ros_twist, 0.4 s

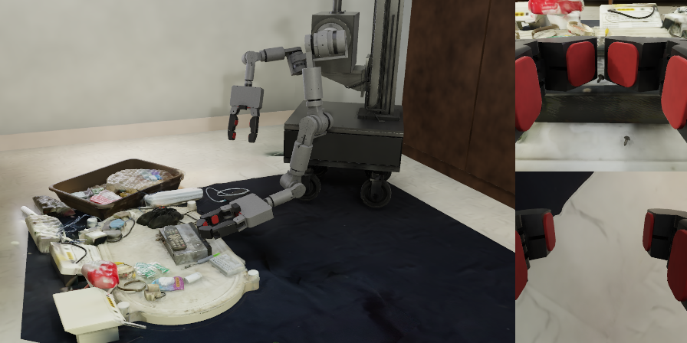R 574 -155 167, 5 30 -95, 98 -17 0, 106. L 475 791 76, 74 64 -20, 64 -77 -6, 2. Base. Camera -176 2415 953, 23 -91 -34, -97 -25 0

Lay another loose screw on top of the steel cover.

right_twist: {linear: {x: 0.000, y: 0.000, z: 0.000}, angular: {x: 0.00, y: 0.00, z: 0.00}}
right_gripper: {position: 0.106}
left_twist: {linear: {x: 0.038, y: 0.003, z: 0.002}, angular: {x: -0.01, y: 0.01, z: -0.01}}
left_gripper: {position: 0.002}
cmd_vel: {linear: {x: 0.000, y: 0.000}, angular: {z: 0.000}}
